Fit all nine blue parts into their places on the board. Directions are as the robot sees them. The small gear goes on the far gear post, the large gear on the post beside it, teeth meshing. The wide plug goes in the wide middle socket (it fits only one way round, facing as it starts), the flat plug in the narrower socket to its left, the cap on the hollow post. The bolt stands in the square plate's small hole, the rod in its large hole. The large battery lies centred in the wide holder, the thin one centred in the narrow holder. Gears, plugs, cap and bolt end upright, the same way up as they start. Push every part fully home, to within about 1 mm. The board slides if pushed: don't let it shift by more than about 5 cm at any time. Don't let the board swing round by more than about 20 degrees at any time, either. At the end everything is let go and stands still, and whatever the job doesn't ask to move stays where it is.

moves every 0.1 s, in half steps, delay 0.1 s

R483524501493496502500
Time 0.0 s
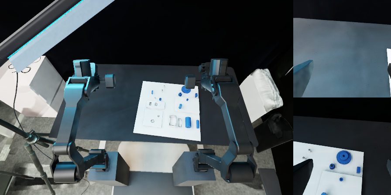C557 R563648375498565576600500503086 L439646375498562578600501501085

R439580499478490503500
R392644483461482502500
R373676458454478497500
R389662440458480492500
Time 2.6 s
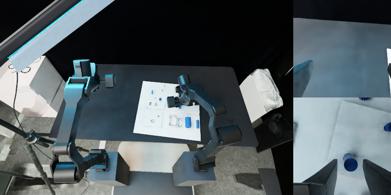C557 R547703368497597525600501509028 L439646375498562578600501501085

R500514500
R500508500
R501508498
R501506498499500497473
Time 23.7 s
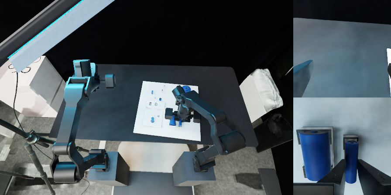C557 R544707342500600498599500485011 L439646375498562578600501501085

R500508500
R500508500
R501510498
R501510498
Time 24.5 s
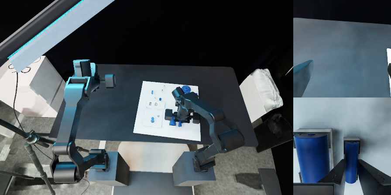C557 R544710342500600498599500485011 L439646375498562578600501501085

hold
R501502498
R500504500
R499504497
hold
R500502500499500502514
R499500502499500502511
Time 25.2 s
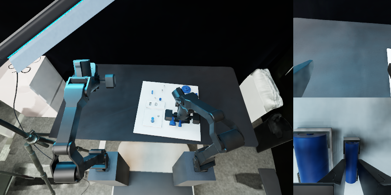C557 R544711342500600498599500485011 L439646375498562578600501501085

R500500500500500500511
hold
hold
hold
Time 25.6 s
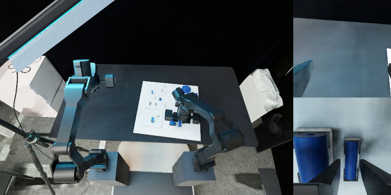C557 R544711342500600498599500485022 L439646375498562578600501501085

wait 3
R500498500
R501488498
R500476500
R499476502
R500482500
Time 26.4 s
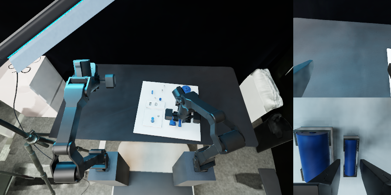C557 R544708342500600498599500485022 L439646375498562578600501501085

R500490500
R500496500
hold
hold
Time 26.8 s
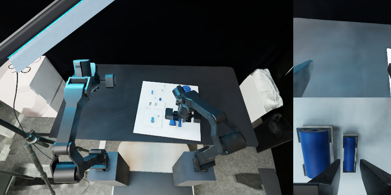C557 R544707341500600498599500485022 L439646375498562578600501501085

hold
R503498518504498501500
R511494563512494502500
R528490617522490503500
R548488653532484500500
R568488658533484496500
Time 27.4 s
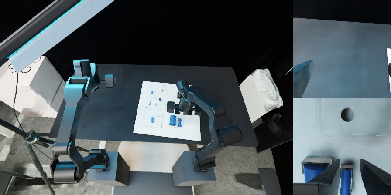C557 R548706357498600508599503490022 L439646375498562578600501501085

R569490633528486492500
R552494585519492494500
R522498535508498496500
R504500508
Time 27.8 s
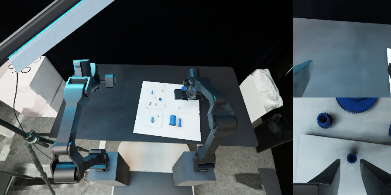C557 R560705380499597525600501498022 L439646375498562578600501501085

hold
hold
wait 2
R501510503
R501516503
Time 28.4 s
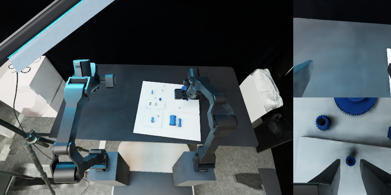C557 R560705380500597525600501498022 L439646375498562578600501501085

R500520500
R502512501
R502508501
R500508500
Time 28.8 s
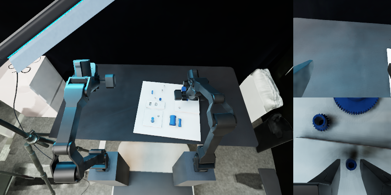C557 R560708380500597525600501498022 L439646375498562578600501501085

R500504500500500500478
R500502500500500500478
R500500500500500500490
R501500498500500500491
